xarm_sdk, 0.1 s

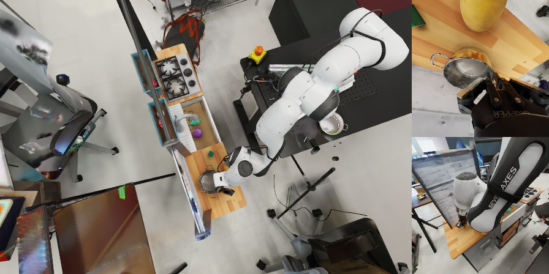R 676 381 53, 34 20 -92, -53 85 -1, 19. Camera 733 306 1244, -6 -19 -98, -96 29 0
arm.set_servo_cartesian([675.7, 381.0, 52.9, -179.1, 23.3, -147.4])
arm.set_gripper_position(178)

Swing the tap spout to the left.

arm.set_servo_cartesian([672.6, 375.8, 49.0, -179.9, 21.8, -148.6])
arm.set_gripper_position(344)
